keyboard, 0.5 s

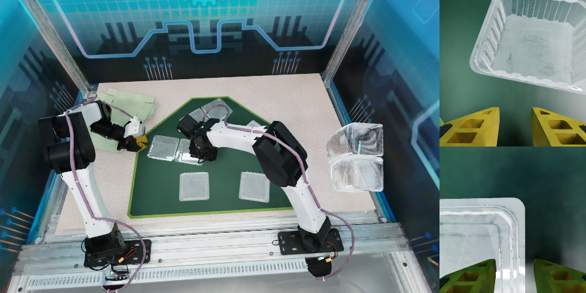R -67 806 471, -11 95 28, 98 16 -14, 29. L -299 792 515, 70 71 4, 5 1 -100, 25. Camera 824, 0 85 53, 100 0 0

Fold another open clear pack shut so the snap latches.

R> x29
